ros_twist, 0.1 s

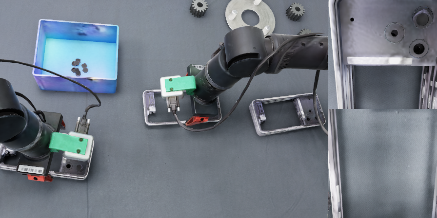R 396 5 35, -1 19 -98, 100 -1 -1, 80. L 304 289 48, -3 -18 -98, -98 22 -1, 93. Camera 163 197 696, 31 -19 -93, -9 -98 17

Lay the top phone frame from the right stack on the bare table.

right_twist: {linear: {x: 0.001, y: -0.006, z: -0.044}, angular: {x: 0.00, y: 0.00, z: 0.00}}
right_gripper: {position: 0.068}
left_twist: {linear: {x: -0.001, y: -0.006, z: 0.000}, angular: {x: 0.00, y: 0.00, z: 0.00}}
left_gripper: {position: 0.094}
